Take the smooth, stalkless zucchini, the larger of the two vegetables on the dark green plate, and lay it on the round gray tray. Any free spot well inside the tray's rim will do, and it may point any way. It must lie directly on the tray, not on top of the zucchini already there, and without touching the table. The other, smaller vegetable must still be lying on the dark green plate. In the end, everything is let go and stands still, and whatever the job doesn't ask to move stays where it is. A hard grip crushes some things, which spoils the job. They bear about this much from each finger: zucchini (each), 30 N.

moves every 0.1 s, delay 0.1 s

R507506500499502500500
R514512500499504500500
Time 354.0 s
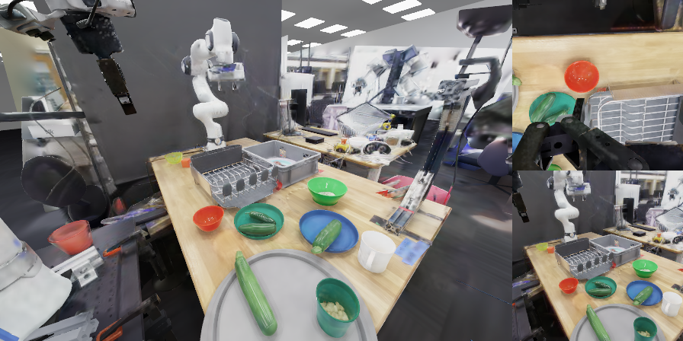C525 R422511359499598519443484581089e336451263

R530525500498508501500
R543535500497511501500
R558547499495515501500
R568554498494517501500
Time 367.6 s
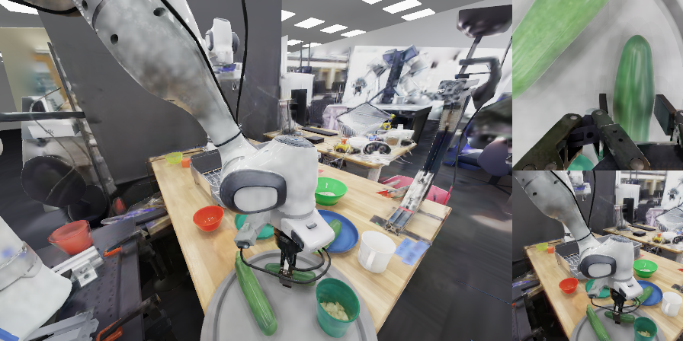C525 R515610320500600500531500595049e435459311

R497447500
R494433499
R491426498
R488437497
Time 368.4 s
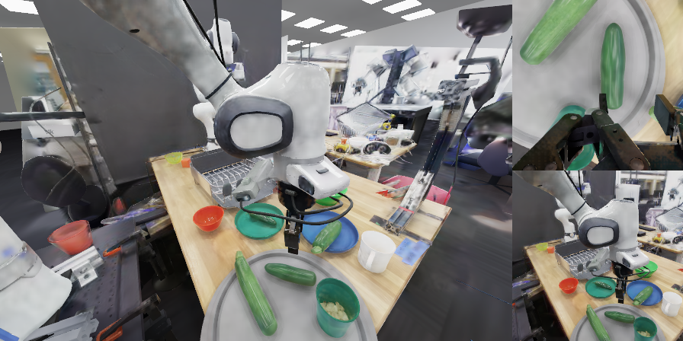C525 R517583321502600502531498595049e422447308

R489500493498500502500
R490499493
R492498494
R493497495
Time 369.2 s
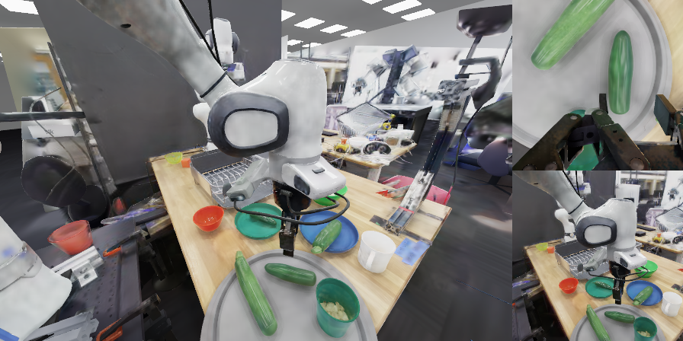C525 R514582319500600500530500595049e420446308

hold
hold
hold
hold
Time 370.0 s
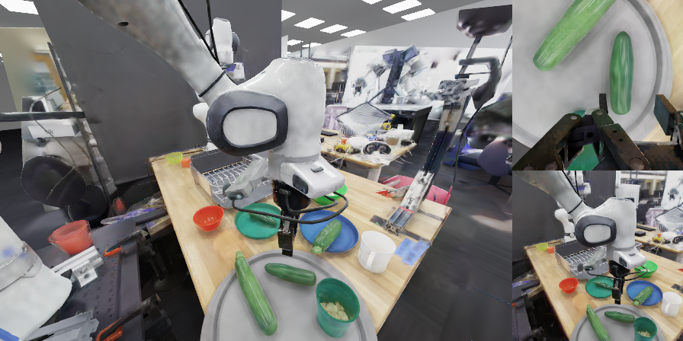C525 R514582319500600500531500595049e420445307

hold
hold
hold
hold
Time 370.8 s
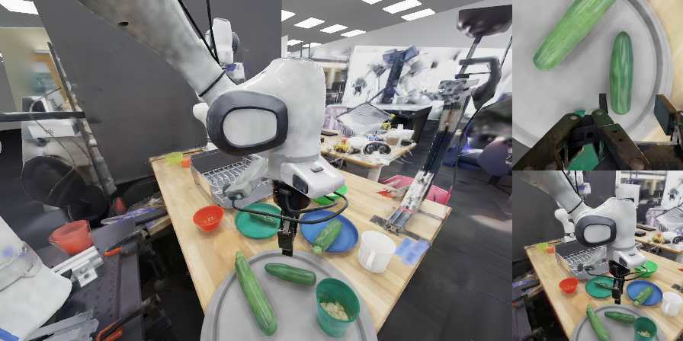C525 R514582319500600500531500595049e420445307

hold
hold
hold
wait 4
R502500501
done
